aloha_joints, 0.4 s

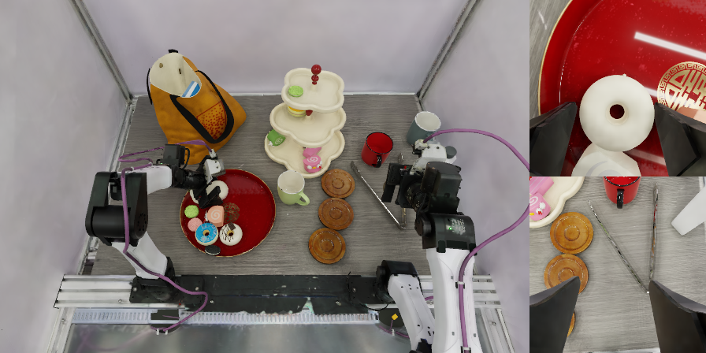R joints -5 37 51 -49 0 0, 213 -320 233, 82 -7 -57, -8 -100 0, 71. L joints -3 98 45 -14 47 59, 313 185 27, 23 -75 -62, -95 -30 1, 81. Camera -176 13 961, 50 2 -87, 1 -100 -2
[-0.050, 1.709, 0.787, -0.244, 0.825, 1.038, 0.94, -0.094, 0.647, 0.886, -0.851, 0.000, 0.005, 0.83]

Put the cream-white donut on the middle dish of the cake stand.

[-0.050, 1.709, 0.787, -0.244, 0.825, 1.038, 0.55, -0.094, 0.647, 0.886, -0.851, 0.000, 0.005, 0.84]
